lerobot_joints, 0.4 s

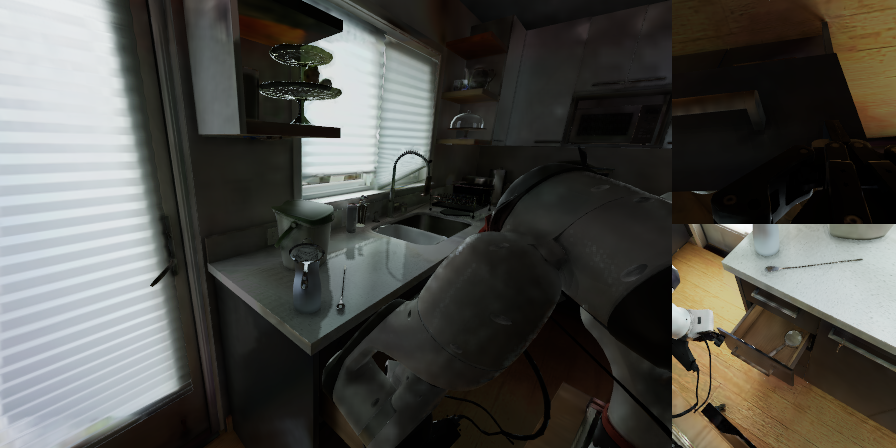R joints 78 43 -26 -128 144 185 -84, 372 232 -205, 36 -7 -93, 3 100 -6, 0. Camera 56 608 466, 76 -58 -28, -60 -80 2
{"j1.pos": 78.3, "j2.pos": 43.0, "j3.pos": -26.5, "j4.pos": -127.7, "j5.pos": 143.6, "j6.pos": 184.9, "j7.pos": -83.6, "grip.pos": 0}

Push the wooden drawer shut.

{"j1.pos": 83.2, "j2.pos": 56.0, "j3.pos": -33.0, "j4.pos": -116.0, "j5.pos": 143.5, "j6.pos": 189.3, "j7.pos": -81.6, "grip.pos": 0}
